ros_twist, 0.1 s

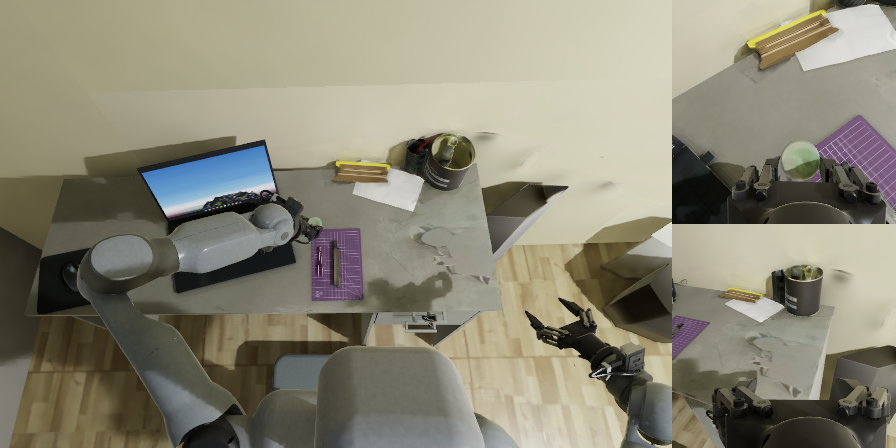R 288 -462 233, 75 29 -60, 35 -94 -2, 89. L 563 88 80, 43 -30 -85, -57 -82 0, 43. Camera 47 17 1242, 41 1 -91, 1 -100 -1

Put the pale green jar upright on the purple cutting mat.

right_twist: {linear: {x: 0.000, y: 0.000, z: 0.000}, angular: {x: 0.00, y: 0.00, z: 0.00}}
right_gripper: {position: 0.089}
left_twist: {linear: {x: -0.036, y: -0.147, z: 0.001}, angular: {x: -0.03, y: 0.02, z: -0.47}}
left_gripper: {position: 0.000}
